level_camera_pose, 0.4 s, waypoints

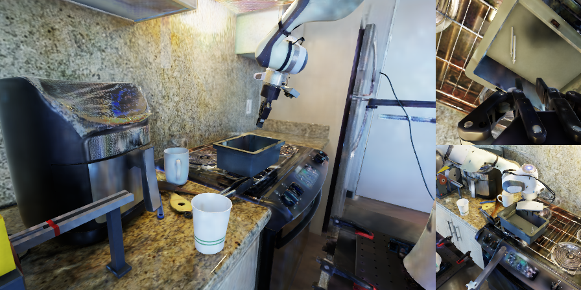R 188 138 914, -22 97 9, -9 7 -99, 23. Camera 319, 1 25 97, 100 -3 0
R547535478478597509491507401023

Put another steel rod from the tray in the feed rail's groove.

R539564484475597507493505400023
